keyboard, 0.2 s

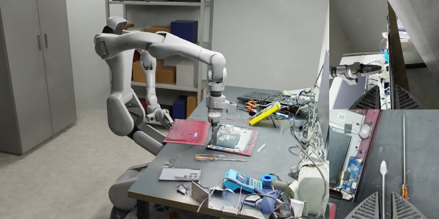R 241 731 1545, 0 100 0, -8 0 -100, 19. L 41 799 1933, 35 -6 -93, 9 100 -3, 23. Base. Camera 810, 0 34 94, 100 0 0

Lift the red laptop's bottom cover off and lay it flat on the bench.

R> z2 L> a13 f6 w9 j1
